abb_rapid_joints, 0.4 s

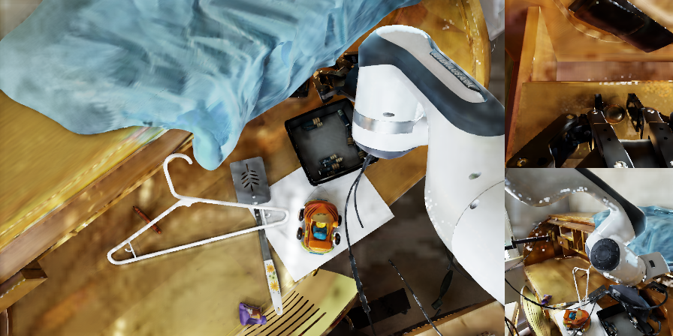R joints -8 24 0 -112 99 160 -116, 722 -92 193, 73 25 -64, -32 95 0, 23. Camera 401 183 968, 21 -8 -97, -36 -93 0
MoveAbsJ [-7.7,24.5,-0.4,-111.6,98.5,159.6,-116.3], vmax, fine, tool0;
g_MoveTo 23.2;

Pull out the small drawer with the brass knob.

MoveAbsJ [-8.7,21.5,-1.0,-116.0,101.0,158.6,-119.6], vmax, fine, tool0;
g_MoveTo 0.0;
